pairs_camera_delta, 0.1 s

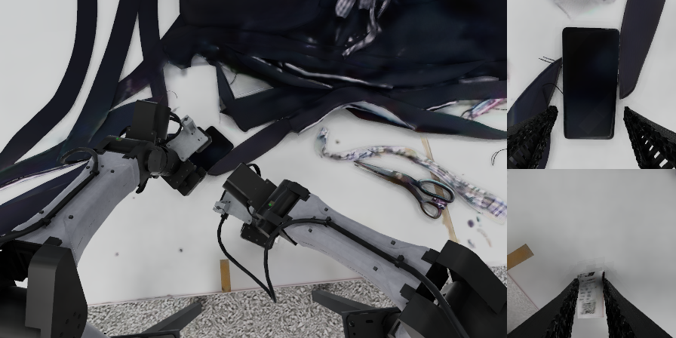R 8 123 715, -18 29 94, 38 -86 34, 35. L -155 -9 753, 23 5 97, 72 66 -21, 93. Camera 750, 1 -29 -96

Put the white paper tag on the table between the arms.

R: position x=-22 y=-9 z=-8 rotation rx=+4.8 ry=-1.9 rz=+3.2 grip=-2 | L: position x=-1 y=+2 z=+8 rotation rx=+0.1 ry=+0.1 rz=+0.0 grip=+1
